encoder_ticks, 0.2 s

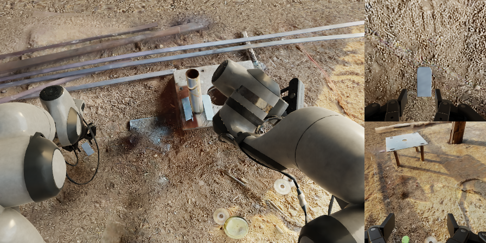R joints 27 -8 -16 -135 -47 91 135, 390 -409 322, -25 -78 -58, -95 30 1, 81. L joints -1 20 6 -132 -3 151 -28, 516 336 52, -2 1 -100, 58 -81 -2, 48. Camera -1 -16 1128, 49 -3 -87, -6 -100 0
2350,1954,1864,517,1509,3087,3582,81,2041,2280,2116,542,2009,3767,1733,48

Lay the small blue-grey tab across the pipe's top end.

2290,1910,1804,519,1525,3103,3517,81,2043,2282,2114,538,2002,3783,1736,48
